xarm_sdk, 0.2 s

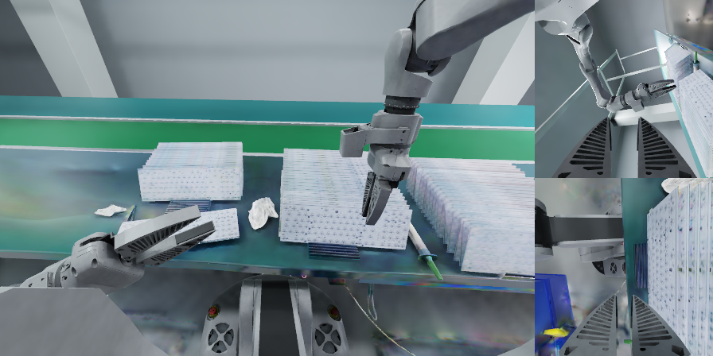R 127 -215 196, -17 2 -98, 98 -12 -17, 24. L -11 131 320, 34 -89 30, 33 -18 -93, 45. Base. Camera -235 26 569, 81 0 -59, 0 -100 0
right.set_servo_cartesian([127.0, -214.5, 195.9, -170.1, 0.1, 83.1])
right.set_gripper_position(167)
left.set_servo_cartesian([-10.5, 131.3, 320.3, -72.3, 13.7, -154.9])
left.set_gripper_position(321)
base.move(0.0, 0.0, 0.0)

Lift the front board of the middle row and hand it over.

right.set_servo_cartesian([127.0, -214.8, 195.7, -170.0, 0.1, 83.1])
left.set_servo_cartesian([-10.5, 131.3, 320.6, -72.3, 13.7, -154.9])
left.set_gripper_position(316)
base.move(10.1, 0.6, 0.2)
